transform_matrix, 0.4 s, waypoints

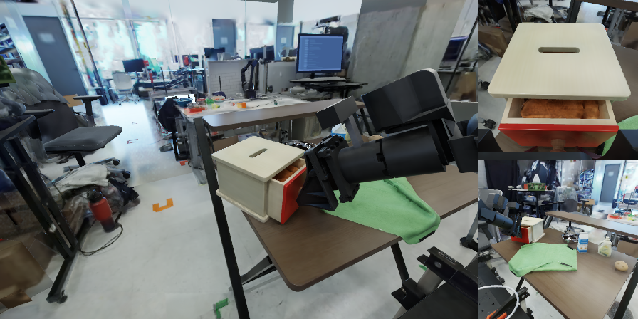R 523 234 54, 75 39 -53, 46 -89 0, 45. Camera 286 460 292, 84 -30 -45, -36 -93 -3
matrix: 0.468 0.462 0.754 0.523 0.243 -0.887 0.393 0.234 0.850 -0.001 -0.527 0.054; gripper: 0.045

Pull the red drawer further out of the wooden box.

matrix: 0.462 0.461 0.758 0.523 0.238 -0.887 0.395 0.234 0.854 -0.002 -0.519 0.054; gripper: 0.000
